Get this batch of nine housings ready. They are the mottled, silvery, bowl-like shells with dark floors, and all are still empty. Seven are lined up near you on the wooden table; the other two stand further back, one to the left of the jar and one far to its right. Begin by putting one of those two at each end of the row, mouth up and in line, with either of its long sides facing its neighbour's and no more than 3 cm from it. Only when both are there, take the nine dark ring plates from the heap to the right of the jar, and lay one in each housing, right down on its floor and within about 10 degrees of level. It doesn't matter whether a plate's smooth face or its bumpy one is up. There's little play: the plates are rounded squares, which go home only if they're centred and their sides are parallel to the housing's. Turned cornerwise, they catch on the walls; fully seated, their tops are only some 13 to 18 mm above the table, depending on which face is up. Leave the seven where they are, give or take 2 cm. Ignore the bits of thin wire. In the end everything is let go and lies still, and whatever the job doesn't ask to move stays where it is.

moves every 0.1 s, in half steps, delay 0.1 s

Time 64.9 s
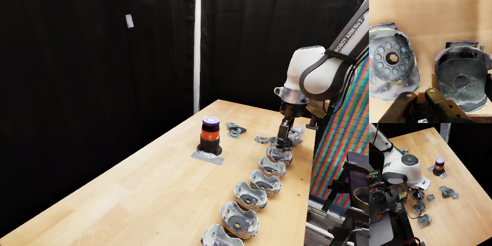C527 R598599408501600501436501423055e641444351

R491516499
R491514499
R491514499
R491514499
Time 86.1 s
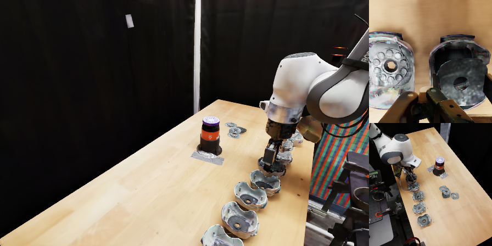C527 R572600374500600500438500422053e633445340

R509498496
R507496500
R503494502
R502494504
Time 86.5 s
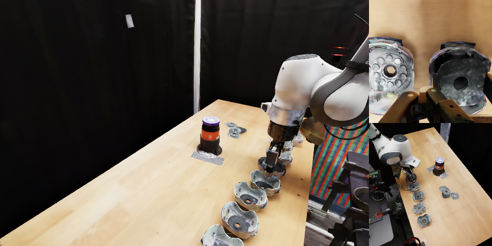C527 R573601373501600500439500421053e633445340

R501494503
R500494500
R501496498
hold
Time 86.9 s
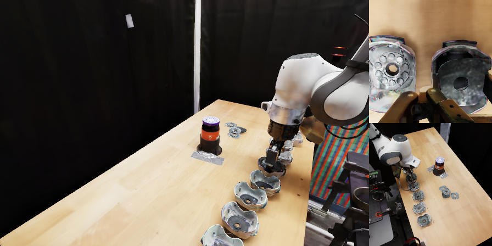C527 R573601373500600500439500420053e633444340

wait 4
R501500503
R502500504
hold
hold
